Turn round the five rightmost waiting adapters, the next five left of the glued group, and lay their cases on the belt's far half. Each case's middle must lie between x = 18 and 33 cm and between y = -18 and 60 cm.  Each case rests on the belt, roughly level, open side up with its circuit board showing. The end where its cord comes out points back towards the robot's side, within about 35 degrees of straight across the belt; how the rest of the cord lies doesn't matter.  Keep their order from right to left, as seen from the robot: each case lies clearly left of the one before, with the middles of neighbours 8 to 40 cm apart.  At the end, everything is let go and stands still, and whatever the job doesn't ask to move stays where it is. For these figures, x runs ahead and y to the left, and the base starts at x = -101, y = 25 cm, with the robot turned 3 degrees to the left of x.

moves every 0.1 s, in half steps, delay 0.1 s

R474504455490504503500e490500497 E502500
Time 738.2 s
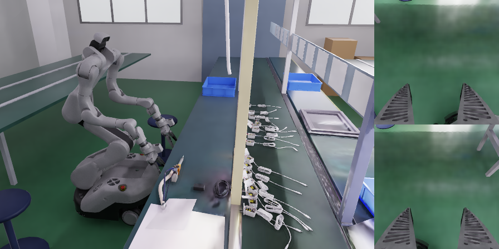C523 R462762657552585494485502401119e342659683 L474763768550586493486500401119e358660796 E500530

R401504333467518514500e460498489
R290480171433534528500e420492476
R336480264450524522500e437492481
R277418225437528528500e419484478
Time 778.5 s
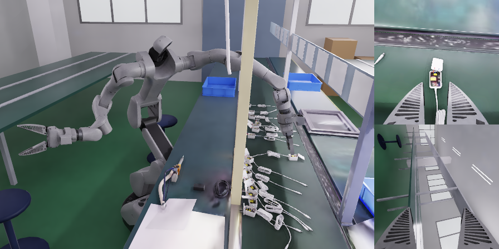C523 R311637529423483439505402521119e378642660 L651690607527596497494498400057e562571637 E532544

L502468504489462500500e489466496
L503468503491462499500e489470496
L503480503483434501500
L502492504473404503500
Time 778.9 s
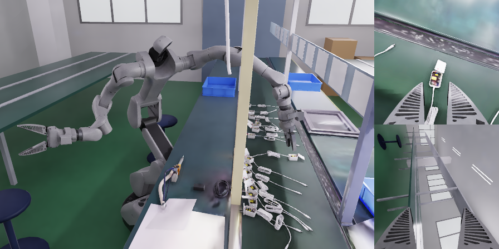C523 R311637529423483439505402521119e378642660 L651685606527596496528488405057e560565637 E532544

L506496515473390503500
L505496515473390503500e484492487
L504498515473390503500e482504484
L500500511473390503500
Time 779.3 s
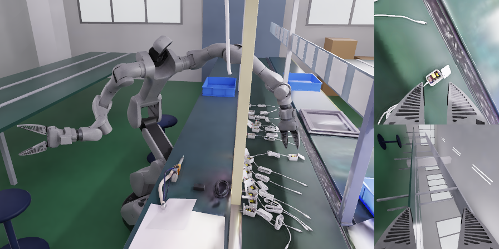C523 R311637529423483439505402521119e378642660 L652684606527596496590473466057e558561636 E532544

L498504512486436502500
L502504514498480501500
L500504504
L499504503
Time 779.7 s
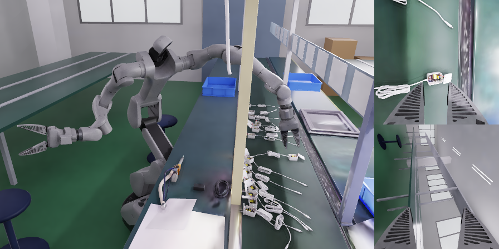C523 R311637529423483439505402521119e378642660 L652684607528596497595472484057e557562635 E532544

L497504503
L497504503
L497502503
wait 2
L506498508499496498500e502496504
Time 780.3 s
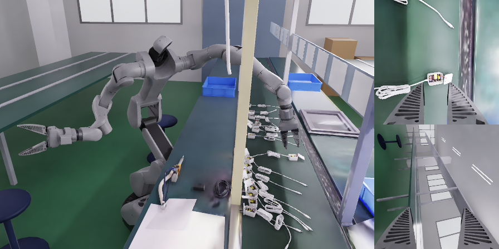C523 R311637529423483439505402521119e378642660 L652685607527596497595473484057e558562636 E532544

L521492533495482498500e509488511
L539480566489462496500e519476524
L551474609487444495500e528464540
L542476643486432497500e536456552
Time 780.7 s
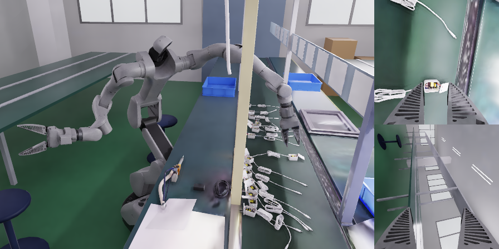C523 R311637529423483439505402521119e378642660 L657683619529596498595471509057e561559640 E532544

L522482671486422502500e538452562
L489494686487414506500e538452573
L447510684490412513500e537452580
L403522668492414521500e534458583
